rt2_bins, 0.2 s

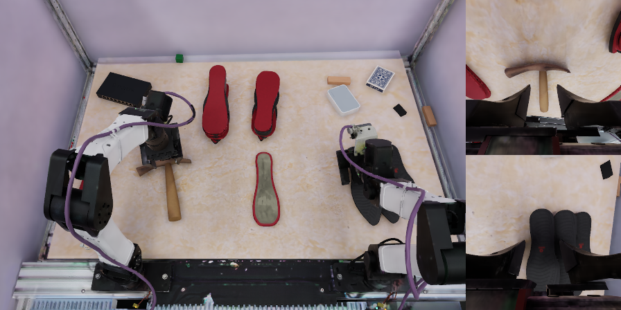R 303 -319 29, 73 -6 -68, 10 -97 20, 80. L 311 242 67, 26 5 -96, 19 -98 0, 61. Camera -165 15 956, 49 3 -87, 1 -100 -3

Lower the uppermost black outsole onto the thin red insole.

0 128 128 128 128 128 128 137 128 128 128 128 128 128 81
